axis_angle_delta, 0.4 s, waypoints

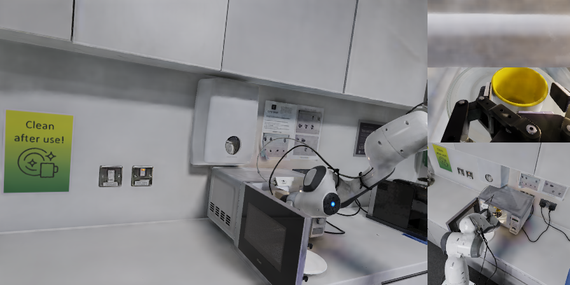R 745 150 140, 94 -8 -33, -8 -100 1, 88. Camera -123 937 480, 87 -49 -9, -48 -87 11

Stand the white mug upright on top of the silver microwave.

position: 0.8 0.1 -0.6; rotation: 0.55 0.81 0.20 0.6
